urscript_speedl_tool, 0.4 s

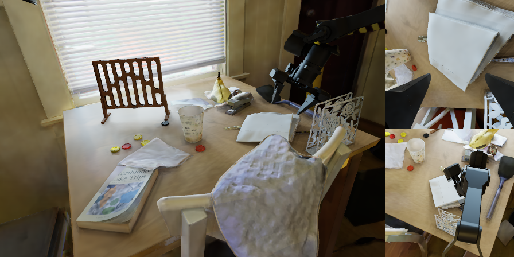R 276 334 725, -46 89 -4, 88 45 -13, 86. Camera 440, -4 48 88, 100 8 0

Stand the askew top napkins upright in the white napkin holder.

speedl(in_tool([0.005, 0.022, 0.012, 0.00, -0.01, -0.02]), a=5)
rq_move(38)
